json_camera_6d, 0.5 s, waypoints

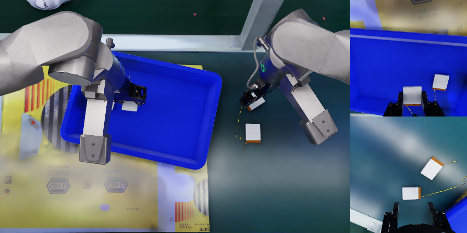R 172 -46 824, -1 21 98, -85 52 -13, 53. L -90 -34 802, 14 22 97, -98 -10 16, 31. Camera 854, 0 -21 -98
{"right": {"position": [0.172, -0.046, 0.824], "rotation": [0.534, 0.828, -0.172, -0.845, 0.520, -0.125], "gripper": 0.053}, "left": {"position": [-0.090, -0.034, 0.802], "rotation": [-0.133, 0.971, -0.201, -0.981, -0.101, 0.163], "gripper": 0.031}}

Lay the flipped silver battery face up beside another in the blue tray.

{"right": {"position": [0.174, -0.045, 0.828], "rotation": [0.535, 0.826, -0.178, -0.845, 0.521, -0.118], "gripper": 0.053}, "left": {"position": [-0.094, -0.028, 0.856], "rotation": [-0.219, 0.954, -0.205, -0.976, -0.215, 0.038], "gripper": 0.019}}
